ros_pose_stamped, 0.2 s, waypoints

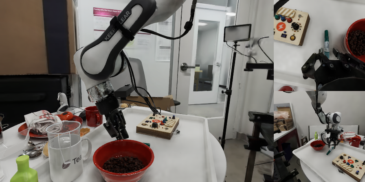R 608 -3 32, -43 -10 -90, -23 97 1, 45. Camera 348 474 310, 40 -90 -18, -91 -41 2
pose: {position: {x: 0.6082, y: -0.0032, z: 0.0325}, orientation: {x: 0.114, y: -0.967, z: 0.024, w: 0.225}}
gripper: {position: 0.0453}

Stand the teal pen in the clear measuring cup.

pose: {position: {x: 0.6115, y: -0.0032, z: 0.0175}, orientation: {x: 0.117, y: -0.969, z: 0.027, w: 0.215}}
gripper: {position: 0.0452}
